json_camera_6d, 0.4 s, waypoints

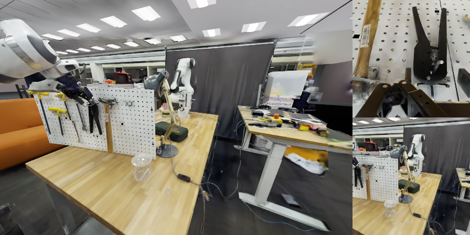R -481 -77 611, 13 65 75, -97 -5 22, 66. Camera 451, 2 -95 -30
{"arm": {"position": [-0.481, -0.077, 0.611], "rotation": [-0.179, 0.759, -0.626, -0.975, -0.051, 0.217], "gripper": 0.066}}

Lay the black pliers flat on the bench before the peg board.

{"arm": {"position": [-0.476, -0.053, 0.640], "rotation": [-0.179, 0.760, -0.625, -0.974, -0.049, 0.220], "gripper": 0.067}}
